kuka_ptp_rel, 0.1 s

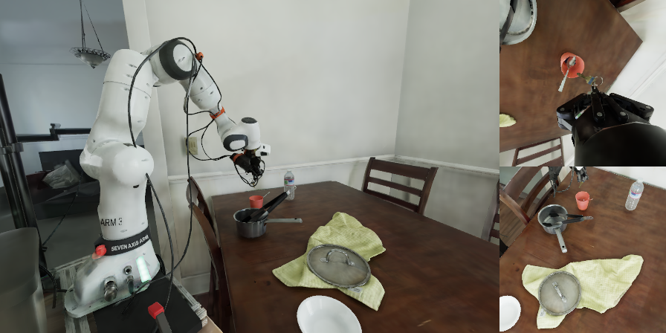R joints 10 18 0 -123 45 162 -21, 647 115 191, 35 28 -89, 10 94 33, 2. Camera -112 -629 483, 68 70 -21, 71 -70 -4

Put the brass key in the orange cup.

PTP_REL {A1 -0.01, A2 0.06, A3 0.01, A4 0.04, A5 0.03, A6 0.02, A7 -0.03}
GRIP(0.0)
